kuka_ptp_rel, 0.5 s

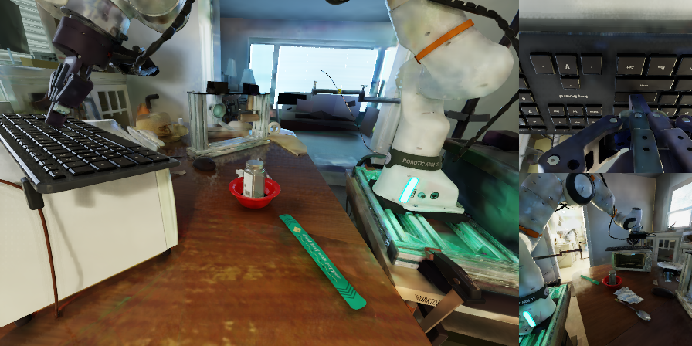R joints 15 39 11 -81 20 139 -59, 727 370 239, 20 46 -87, -92 39 -1, 0. Camera 296 646 322, 19 -89 -40, -97 -24 6

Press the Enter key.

PTP_REL {A1 -0.04, A2 0.02, A3 0.05, A4 0.10, A5 -0.08, A6 -0.07, A7 0.08}
GRIP(0.0)
